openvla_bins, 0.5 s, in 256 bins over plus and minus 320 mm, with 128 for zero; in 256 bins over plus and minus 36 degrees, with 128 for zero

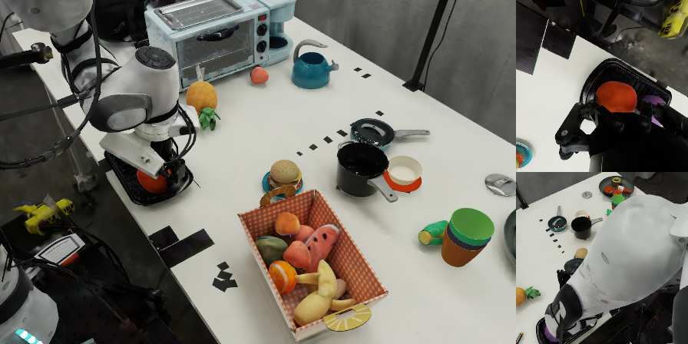R -241 12 1017, -18 62 76, -86 -48 19, 77. Camera 770, 0 -70 -71

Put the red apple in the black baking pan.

128 128 128 128 128 128 106
